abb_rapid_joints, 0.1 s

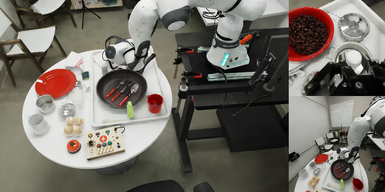R joints 19 70 -30 -103 -9 146 -48, 472 -228 65, -34 -56 -76, -86 51 1, 37. Camera 513 874 1072, -7 -63 -78, -99 12 -1
MoveAbsJ [18.8,70.4,-30.0,-103.0,-9.4,145.8,-48.4], vmax, fine, tool0;
g_MoveTo 37.5;

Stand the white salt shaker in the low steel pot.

MoveAbsJ [18.3,70.0,-29.2,-103.6,-10.2,146.2,-46.9], vmax, fine, tool0;
g_MoveTo 0.0;
